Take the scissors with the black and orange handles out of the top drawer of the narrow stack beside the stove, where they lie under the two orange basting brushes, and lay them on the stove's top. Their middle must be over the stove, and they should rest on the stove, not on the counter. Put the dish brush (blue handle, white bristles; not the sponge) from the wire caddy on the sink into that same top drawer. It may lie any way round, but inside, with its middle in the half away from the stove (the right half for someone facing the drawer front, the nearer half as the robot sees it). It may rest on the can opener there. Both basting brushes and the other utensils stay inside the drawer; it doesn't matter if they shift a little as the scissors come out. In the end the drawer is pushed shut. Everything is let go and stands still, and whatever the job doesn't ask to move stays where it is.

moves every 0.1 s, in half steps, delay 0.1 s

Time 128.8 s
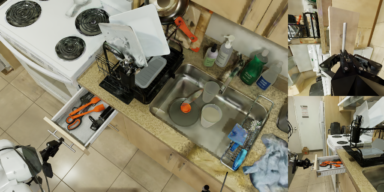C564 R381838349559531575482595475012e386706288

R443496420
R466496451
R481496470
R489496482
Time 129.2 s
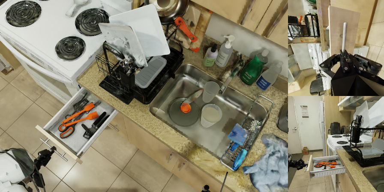C564 R374838341558531576482595474012e381705285

R494496486
R494496486
R494496486
R494496486
R494496486
R494496486
R494496486
R494496486
R494496486
R494496486
R492496485501500501520
R492496485501500501520
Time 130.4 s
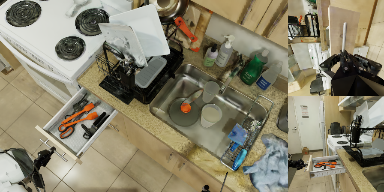C564 R374838341558531576482595474012e381705285

R492496485501500501519
R499494489503502500512
R503490484
R500486479
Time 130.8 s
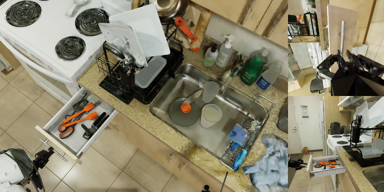C564 R372838339557532576481595474032e380705285

R485472463500502500500
R472456448499502501500
R473412452484500512500
R482370463469500523500
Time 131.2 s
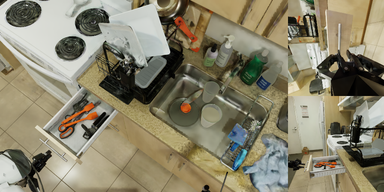C564 R367837332557536574478593471032e382700280

R502346489459504536493
R526330510458510543493
R550354528470520548493
R560384535481530548500
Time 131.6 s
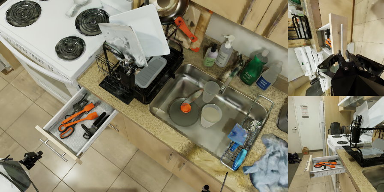C564 R363820332549564559454577455025e393683265

R560426538493540547500
R556460537497546545500
R553484542500550545500
R551498548501554544500
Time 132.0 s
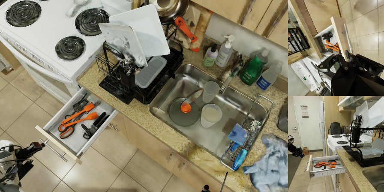C564 R370811338543578546427560466024e400674252

R547502556504558544500
R543504560505560545500
R540508560505562545500
R539514562505562545500
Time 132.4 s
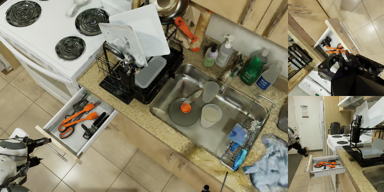C564 R376811345536586536409541493024e404675253

R540518563505562545500
R539522564505562545500
R539530564505562545500
R539538564505562542500
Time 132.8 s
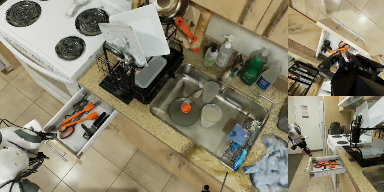C564 R382812353526592530405519524024e408676258

R539564562503560538500
R537586560502558534500
R530602548498546523500
R523612540498536514500
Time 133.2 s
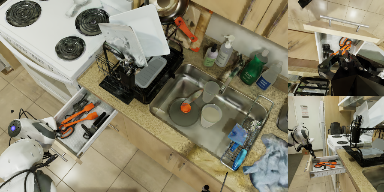C564 R387821360517595525414502551024e412681267

R514594532497522506500
R509572526500514500500
R506542524501506499500
R507520522
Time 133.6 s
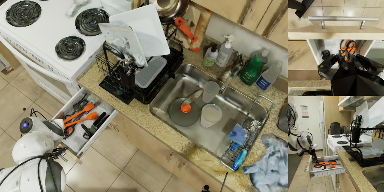C564 R388833363516596521420500560024e413687276

R509508516
R512502514
R512504511
R513504509
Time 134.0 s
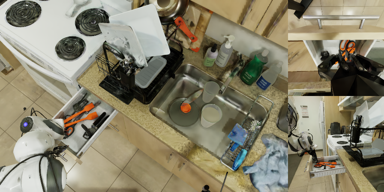C564 R388833364516596522420500560024e413689278

R512504508
R506504505
R502504504
hold
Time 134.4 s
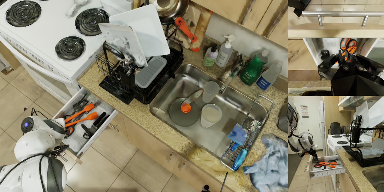C564 R389834365517596523420500560024e413689278

hold
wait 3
R501506499
R501516499
R500540497500502500500
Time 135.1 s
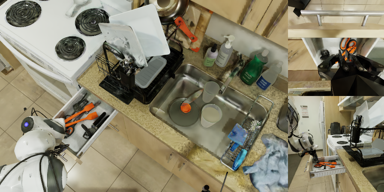C564 R389834365518596523420500560024e413690280

R499560499
R497568500
R496566502499502501500
R496558507
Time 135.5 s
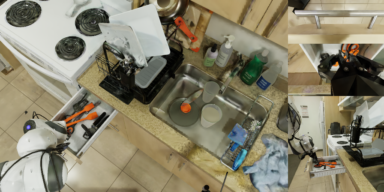C564 R390843364518596522420501560024e412694283

R496548510
R496540510
R498534509
R497522506
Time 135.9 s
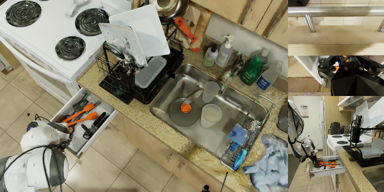C564 R390849364518596522421501561024e411698287

R497512506
R497502506
R496498504
R497498503501500501476
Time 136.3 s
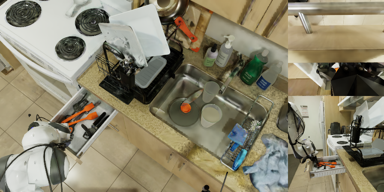C564 R390851365518596522421501561024e411700289

R496498502501500501476
R497500500501500501479
R500500500500500500486
R500500500500500500486
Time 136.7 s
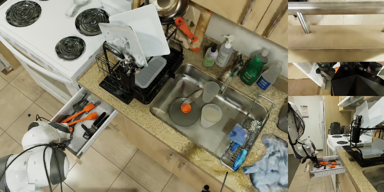C564 R389851365518596523421500561013e411700289

R500500500500500500486
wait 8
R503490497496498502490
R504482496492498506490
R509460490484492512490
R516438485474488517490
R527414476464484522490
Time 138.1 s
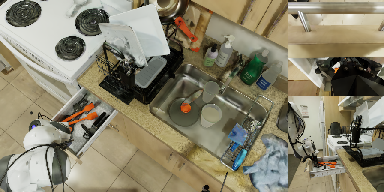C564 R388849366512598518420499559013e416699287

R535400464457482524490
R534388450451478528490
R528384442445476531490
R509390430440476534490
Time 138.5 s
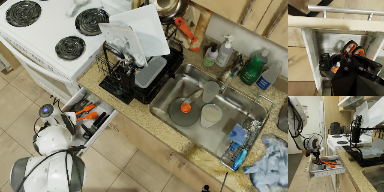C564 R394836363499600497416500554013e428695282

R490396424437478537490
R469406421433482539490
R455414422433484542490
R447424436432488543490
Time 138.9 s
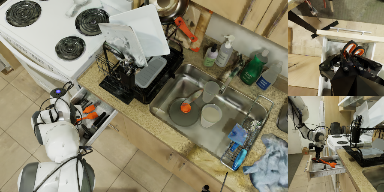C564 R394823352486593466412505548013e435695280

R445432448433490545490
R454424461455490535490
R460414467474488525490
R469414472492488515490
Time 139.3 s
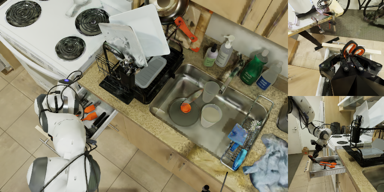C564 R390816347476580445411504545013e437700283

R477414471500488508490
R487430472502490507490
R495446469500492506490
R501460466496494507490
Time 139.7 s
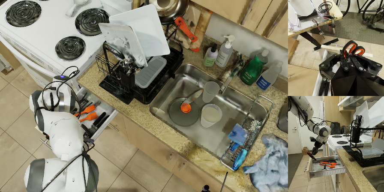C564 R387809347477581446409502542013e436698282

R501468466496496507490
R498470466495496509490
R497470468495496509490
R499472475496496504490
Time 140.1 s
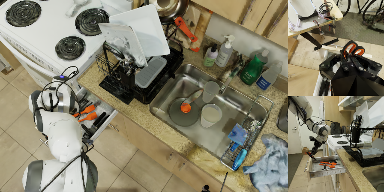C564 R387808345476580445409501541013e436696281

R499480483
R500488492
R498496496
hold
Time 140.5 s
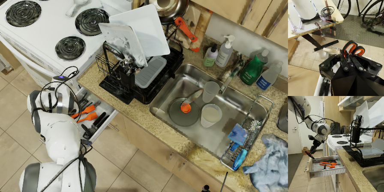C564 R387805343477580444408501540013e435694279

R500504503
R500504503
R499504504
R499504504
R499504504
R499504504
R499504504
R499504504
R501496511503500500490
R501490517510498498490
R503468538522494493490
R506450556535490488490
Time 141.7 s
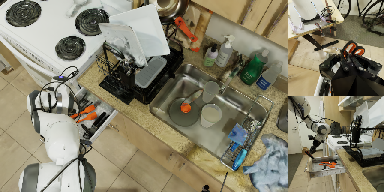C564 R387804344476580446408500540013e434693278

R513432590551488479490
R520422615566486471490
R526430642576488466490
R527440656579488466490
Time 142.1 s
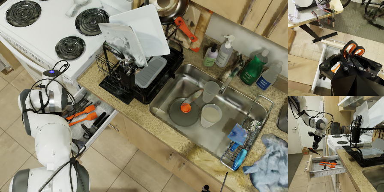C564 R388795360485594469407497536013e430688274

R526456660579490466490
R525466667577492465490
R522474670571496469490
R517478673565496472490
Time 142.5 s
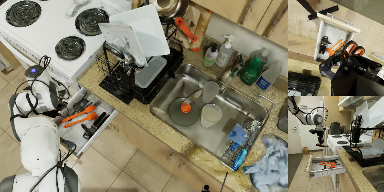C564 R392789385501600506405499530013e425685272

R512484672553498480490
R505490674545498486490
R500504677532498491490
R499514681524500494490
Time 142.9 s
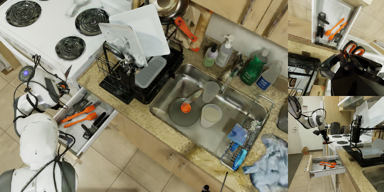C564 R396786406510595528404502529013e422691279

R496520684518500498490
R496526687515500498490
R498528676511500497490
R499528666508498497490
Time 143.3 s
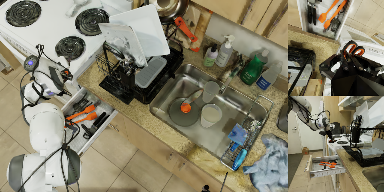C564 R396789428510593535405499530013e419705291

R499538639507498495490
R499546618507498495490
R500548586507498495490
R500550559505498497490
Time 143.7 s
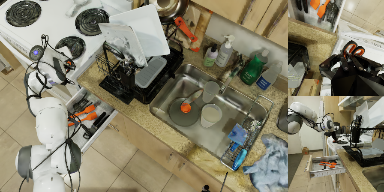C564 R397795444511593536404499529013e414723301

R498544538
R499534526
R498516520504500496490
R497504516503498494490
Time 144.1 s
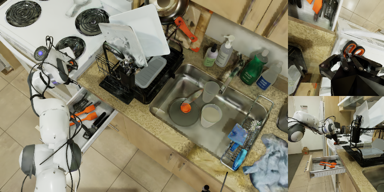C564 R397801447510592537405499530013e412733304

R496498513503498494490
R496498510503498494490
R496498510503498494490
R498500509503498494490
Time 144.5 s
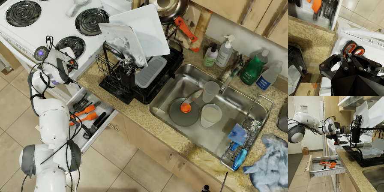C564 R397801447510592537405499530013e411735305

R496502507
R497502506
hold
hold
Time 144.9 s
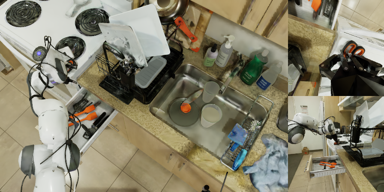C564 R396801448512592538404501529013e410736305

R504498501
hold
hold
hold
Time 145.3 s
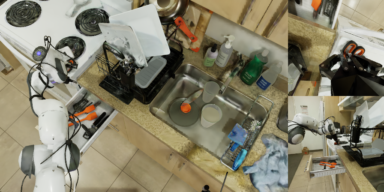C564 R397801449512591538404501529013e409737305

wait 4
R500494497
R500488497
R500486497499500501514
R500484497499500501511
R498480496499500501511
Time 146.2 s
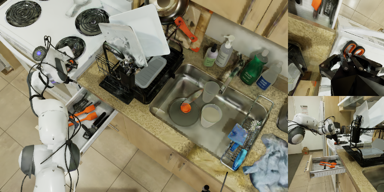C564 R397800449513591539404501529020e409737305

R496480496
R494474492
R492468488
R498450469
